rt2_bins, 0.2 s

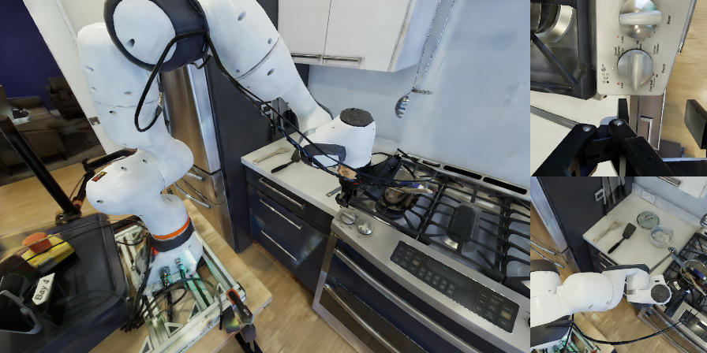R 514 -292 159, 36 3 -93, -93 -8 -36, 50. Camera -38 -511 634, 51 63 -58, 77 -64 -2

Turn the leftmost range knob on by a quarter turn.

0 128 128 127 128 128 128 109
